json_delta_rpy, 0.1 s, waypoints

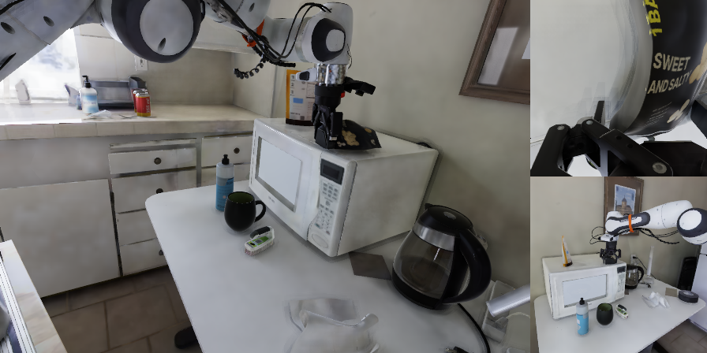R 786 -118 317, 9 -3 -100, -57 -82 -3, 88. Camera 69 -517 526, 71 60 -38, 67 -74 9

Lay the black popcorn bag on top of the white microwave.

{"arm": {"position": {"x": -42.9, "y": 15.7, "z": 19.9}, "rotation": {"roll": -0.2, "pitch": 0.1, "yaw": -0.2}}}
